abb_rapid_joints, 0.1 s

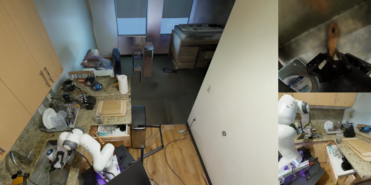R joints 28 38 15 -119 -19 150 26, 387 381 -125, -8 -6 -100, -49 87 -1, 32. Camera -611 77 1547, 58 -47 -67, -63 -78 0
MoveAbsJ [27.9,38.2,14.9,-119.4,-18.6,150.2,26.3], vmax, fine, tool0;
g_MoveTo 32.1;

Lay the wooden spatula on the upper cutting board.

MoveAbsJ [24.8,24.8,20.0,-123.4,-12.5,141.3,23.6], vmax, fine, tool0;
g_MoveTo 0.2;
